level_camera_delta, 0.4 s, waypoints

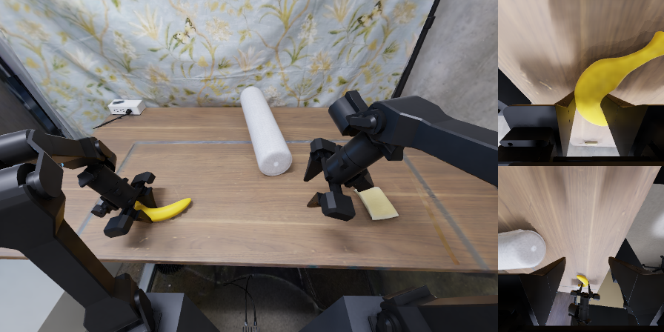R 136 399 301, -41 91 12, -5 10 -99, 67. L -287 525 313, 40 92 -5, 4 3 100, 29. Camera 542, -1 72 69, 100 2 0

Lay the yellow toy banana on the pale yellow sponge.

R500500500500500500502 L507464500500500500491
